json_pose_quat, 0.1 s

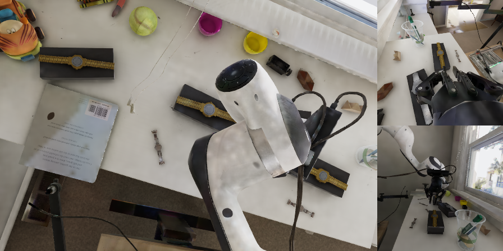R 427 -101 74, -29 -72 -63, -93 37 0, 29. Camera 388 282 709, 11 -19 -98, 19 -96 21
{"arm": {"position": [0.427, -0.101, 0.074], "rotation": [0.355, 0.505, -0.749, 0.242], "gripper": 0.029}}

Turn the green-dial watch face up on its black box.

{"arm": {"position": [0.431, -0.109, 0.073], "rotation": [0.363, 0.533, -0.714, 0.271], "gripper": 0.028}}
